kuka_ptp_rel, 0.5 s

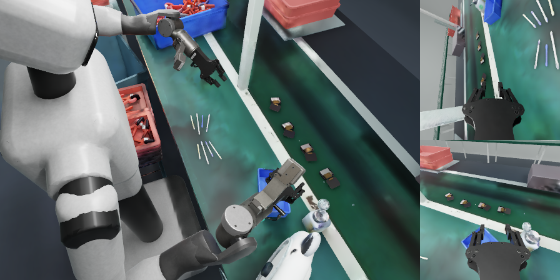R joints -14 21 10 -131 16 50 21, 446 -226 157, 86 31 -41, 35 -94 1, 48. L joints 0 70 14 -100 1 -35 -35, 425 217 122, 42 -78 -47, -57 17 -80, 29. Camera 128 -433 817, 20 51 -83, 93 -37 0

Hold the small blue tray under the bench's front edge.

R: PTP_REL {A1 -12.79, A2 7.82, A3 6.39, A4 0.95, A5 2.28, A6 -10.16, A7 12.85}
R: GRIP(46.9)
L: PTP_REL {A1 -32.46, A2 -17.56, A3 19.30, A4 8.25, A5 19.97, A6 -23.70, A7 -24.27}
L: GRIP(28.8)
